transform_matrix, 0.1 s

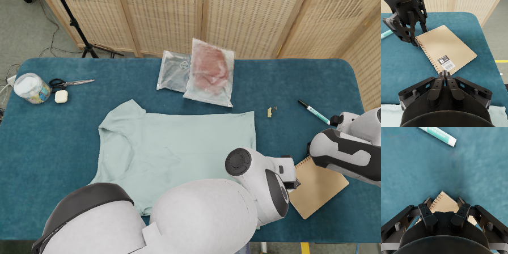R 498 -481 15, 0 -1 -100, -24 -97 1, 72. L 395 -324 31, 3 -58 -81, -100 -5 0, 1. Camera 246 -31 853, 36 2 -93, 7 -100 0
right matrix: 0.971 -0.239 0.004 0.498 -0.239 -0.971 -0.006 -0.481 0.006 0.005 -1.000 0.015; gripper: 0.072
left matrix: 0.039 -0.999 0.030 0.395 -0.811 -0.049 -0.582 -0.324 0.583 -0.001 -0.812 0.031; gripper: 0.001

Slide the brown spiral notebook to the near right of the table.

right matrix: 0.928 -0.372 0.004 0.469 -0.372 -0.928 -0.004 -0.491 0.005 0.003 -1.000 0.015
left matrix: 0.039 -0.999 0.028 0.388 -0.811 -0.048 -0.583 -0.320 0.584 0.000 -0.812 0.028; gripper: 0.000
